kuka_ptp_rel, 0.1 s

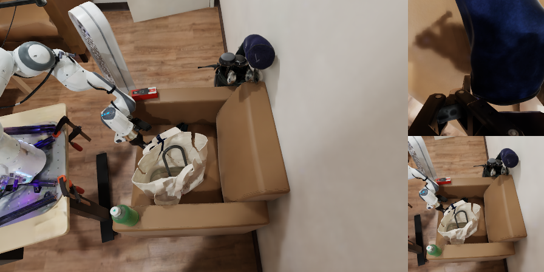R joints 64 82 -34 -109 121 167 79, 491 24 -146, 31 -25 -92, 54 -75 38, 74. Camera 646 -557 1054, 13 44 -89, 96 -28 0

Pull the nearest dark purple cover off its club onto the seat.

PTP_REL {A1 -0.28, A2 -0.20, A3 0.18, A4 0.07, A5 0.02, A6 0.24, A7 -0.28}
GRIP(36.9)
